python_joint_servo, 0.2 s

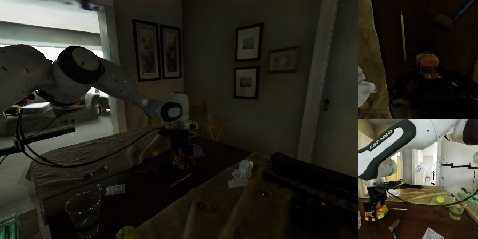R joints 35 64 -34 -70 35 123 -5, 731 159 50, 0 -2 -100, -5 100 -2, 66. Camera 167 -456 479, 65 72 -25, 74 -67 -2
arm.servo_j([0.616, 1.120, -0.601, -1.225, 0.612, 2.150, -0.085])
arm.gripper.move(0.066)

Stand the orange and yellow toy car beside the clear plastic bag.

arm.servo_j([0.593, 1.146, -0.590, -1.176, 0.623, 2.135, -0.067])
arm.gripper.move(0.026)
